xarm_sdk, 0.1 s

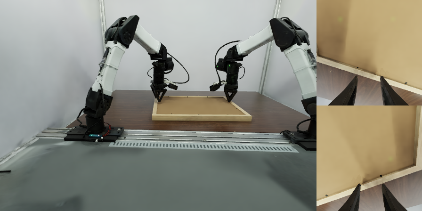R 379 -217 47, 9 -4 -100, 94 -33 10, 44. L 336 186 53, 8 3 -100, -93 -35 -8, 49. Camera -560 130 303, 95 6 -31, 6 -100 0
right.set_servo_cartesian([378.6, -216.6, 46.6, 174.5, 0.6, 70.8])
right.set_gripper_position(395)
left.set_servo_cartesian([336.4, 185.9, 52.9, -175.3, 0.2, -69.3])
left.set_gripper_position(435)

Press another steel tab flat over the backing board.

right.set_gripper_position(391)
left.set_servo_cartesian([338.9, 188.8, 47.7, -175.0, 0.6, -68.1])
left.set_gripper_position(439)
